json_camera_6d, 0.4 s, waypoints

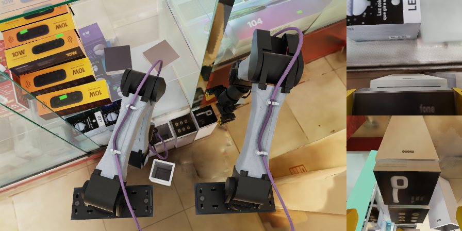R 164 -23 953, -34 40 85, 38 89 -26, 92. L -147 81 965, -21 -22 95, 94 -32 13, 84. Camera 1156, 2 -33 -94
{"right": {"position": [0.164, -0.023, 0.953], "rotation": [0.862, -0.230, 0.452, 0.376, 0.888, -0.265], "gripper": 0.092}, "left": {"position": [-0.147, 0.081, 0.965], "rotation": [-0.277, -0.921, -0.273, 0.937, -0.322, 0.134], "gripper": 0.084}}

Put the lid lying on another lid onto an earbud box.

{"right": {"position": [0.164, -0.024, 0.953], "rotation": [0.861, -0.228, 0.454, 0.377, 0.886, -0.270], "gripper": 0.093}, "left": {"position": [-0.147, 0.074, 0.971], "rotation": [-0.276, -0.915, -0.294, 0.936, -0.325, 0.133], "gripper": 0.062}}
